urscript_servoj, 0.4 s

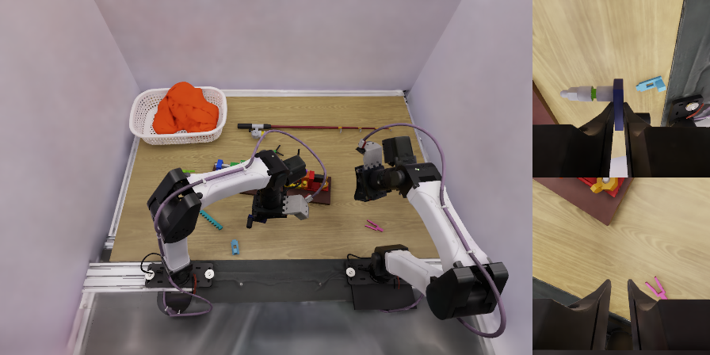R joints 6 59 51 -56 -15 -10, 204 -242 144, 40 32 -86, 38 -91 -16, 18. L joints -57 103 81 -72 10 39, 151 60 99, -18 -4 -98, -98 12 17, 10. Camera -183 49 938, 49 -1 -87, -1 -100 1
servoj([0.1015, 1.0247, 0.8927, -0.9748, -0.2703, -0.1811]) # right
rq_move(202) # right
servoj([-1.0014, 1.8047, 1.4200, -1.2531, 0.1730, 0.6833]) # left
rq_move(226) # left

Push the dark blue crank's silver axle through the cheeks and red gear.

servoj([-0.7706, 1.6006, 1.1983, -1.1068, 0.3798, 0.8163]) # left
rq_move(255) # left
